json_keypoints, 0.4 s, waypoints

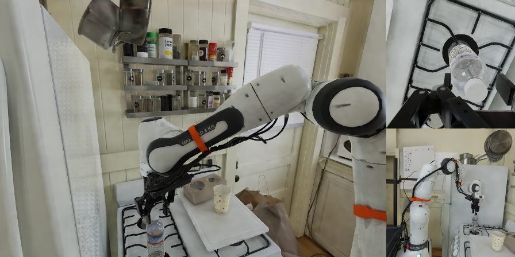R 529 280 210, -1 -1 -100, 2 100 -1, 60. Camera 28 553 659, 74 -64 -23, -65 -76 1
{"arm": {"points": [531.0, 280.8, 330.0, 528.4, 239.7, 210.5, 530.4, 319.4, 209.6]}}

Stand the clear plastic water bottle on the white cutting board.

{"arm": {"points": [538.3, 280.7, 324.6, 537.7, 263.2, 204.5, 538.6, 298.7, 204.6]}}
